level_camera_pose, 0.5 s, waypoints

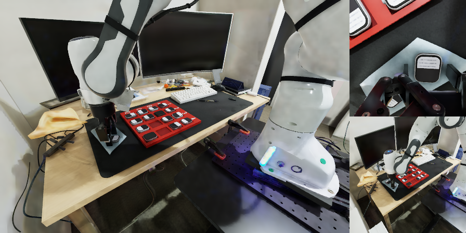R -247 355 419, 0 100 0, 13 0 -99, 65. Camera 368, 0 52 86, 100 -1 0
R438589355500600500513500401065

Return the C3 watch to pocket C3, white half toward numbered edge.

R440588355500600500509500400066
